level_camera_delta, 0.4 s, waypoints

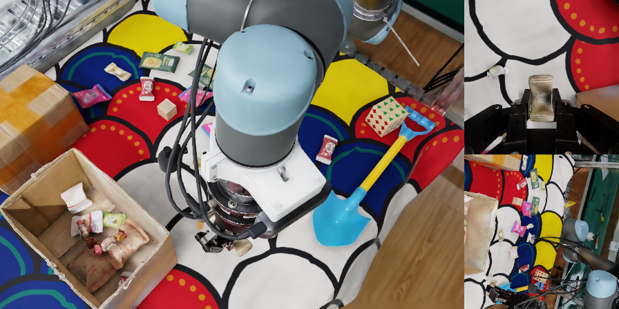R 31 605 193, -1 100 -2, -80 -2 -60, 30. Camera 744, 4 87 49, 100 -4 0

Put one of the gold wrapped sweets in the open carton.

R398421492492500504501
